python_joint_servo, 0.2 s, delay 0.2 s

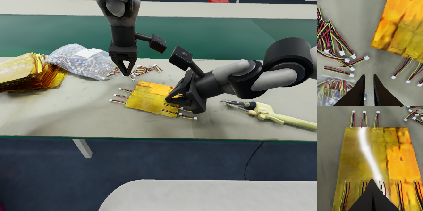R joints -84 65 -87 -134 67 18 -14, 366 27 14, 21 76 -62, 97 -26 0, 0. L joints -107 46 -90 -101 27 46 -71, 462 154 37, 1 6 -100, -100 -6 -1, 11. Torso joints 320. Base. Camera 62 59 302, 70 0 -72, 1 -100 1
right.servo_j([-1.468, 1.135, -1.514, -2.331, 1.170, 0.315, -0.240])
right.gripper.move(0.000)
left.servo_j([-1.860, 0.794, -1.563, -1.766, 0.469, 0.798, -1.231])
left.gripper.move(0.011)
torso.move(0.320)
base.move(0.000, 0.000, 0.000)

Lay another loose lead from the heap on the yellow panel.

left.servo_j([-1.784, 0.724, -1.449, -1.706, 0.581, 1.105, -1.148])
